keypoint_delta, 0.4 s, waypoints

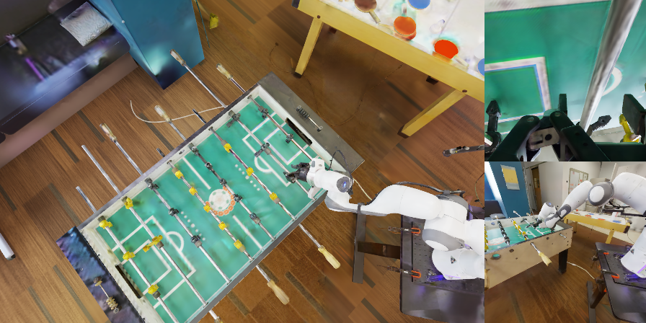R 252 1302 287, -52 78 35, -73 -19 -66, 58. Camera 1396, 0 97 25, 100 0 0

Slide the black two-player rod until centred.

R487514504505498507496496503
